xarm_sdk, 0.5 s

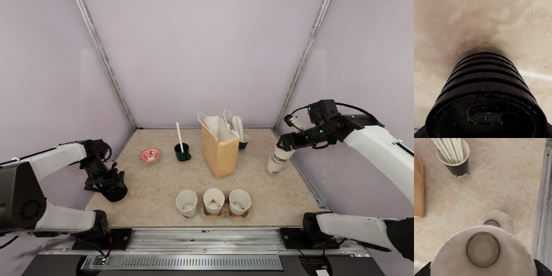R 290 -363 259, 58 13 -80, 26 -97 3, 87. L 182 440 82, -4 0 -100, 22 -98 -1, 94. Camera -155 -4 663, 77 0 -64, 0 -100 0
right.set_servo_cartesian([289.7, -362.5, 258.5, 178.0, -36.5, 16.2])
right.set_gripper_position(780)
left.set_servo_cartesian([182.0, 440.4, 82.3, -179.7, 2.1, 12.7])
left.set_gripper_position(843)

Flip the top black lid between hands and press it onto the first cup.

right.set_servo_cartesian([218.4, -309.0, 229.2, 177.7, -36.4, 45.4])
right.set_gripper_position(765)
left.set_servo_cartesian([190.0, 440.9, 89.2, -179.6, 0.4, 12.7])
left.set_gripper_position(847)
